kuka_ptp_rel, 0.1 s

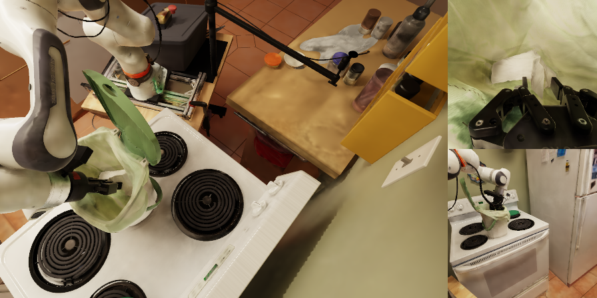R joints 10 20 3 -91 16 92 7, 200 -535 143, 20 41 -89, 97 0 22, 45. Camera 572 -672 826, -11 44 -89, 97 26 1

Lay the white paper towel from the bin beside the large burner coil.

PTP_REL {A1 0.01, A2 -0.08, A3 0.02, A4 -0.30, A5 -0.01, A6 0.25, A7 -0.02}
GRIP(40.4)
